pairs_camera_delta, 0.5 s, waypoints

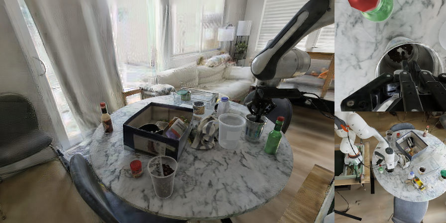R 423 38 759, 2 90 44, -100 0 6, 10. Camera 506, -3 -89 -45

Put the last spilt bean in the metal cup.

position x=+1 y=+22 z=+20 rotation rx=+0.3 ry=+0.4 rz=-0.2 grip=+15
